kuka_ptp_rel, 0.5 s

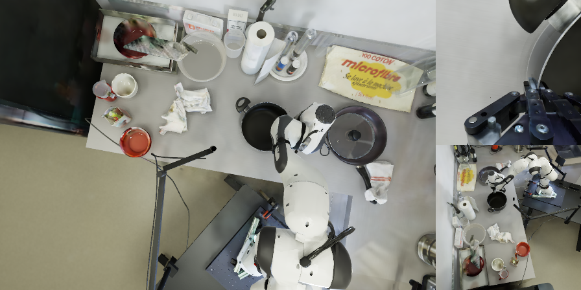R joints 61 33 -33 -109 23 136 -25, 545 315 96, 0 -1 -100, -65 76 -1, 4. Camera 212 496 1090, 3 3 -100, 66 -75 0

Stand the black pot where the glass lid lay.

PTP_REL {A1 -5.12, A2 -8.52, A3 -1.75, A4 -12.04, A5 -3.84, A6 5.09, A7 -22.07}
GRIP(0.2)
